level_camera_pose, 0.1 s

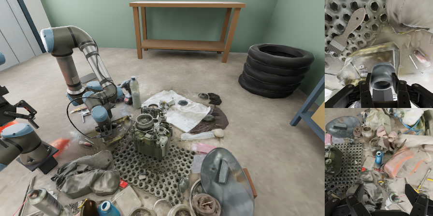R -459 379 329, 42 88 -20, -45 1 -89, 87. L -384 772 737, -17 89 42, -92 0 -38, 46. Camera 926, 0 61 79, 100 0 0
R385595332542588480455501411087 L404693434483589542408500462046

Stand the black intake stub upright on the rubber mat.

L411694417488589544404500473005
